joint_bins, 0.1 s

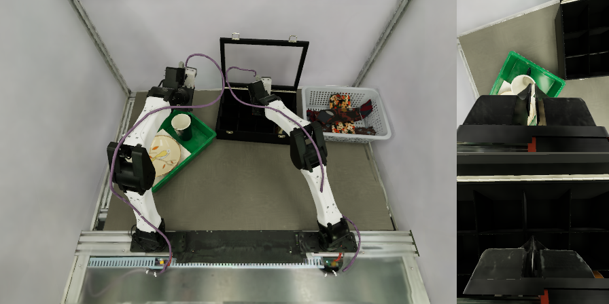R joints 25 143 123 -29 23 22, 578 -101 56, 70 -12 -71, -13 -99 4, 0. L joints -13 110 102 -40 -2 3, 490 205 198, 66 -11 -74, -23 -97 -6, 6. Camera -147 12 958, 49 3 -87, 0 -100 -4

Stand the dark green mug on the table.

128 127 132 123 128 128 0 128 127 120 133 128 128 128
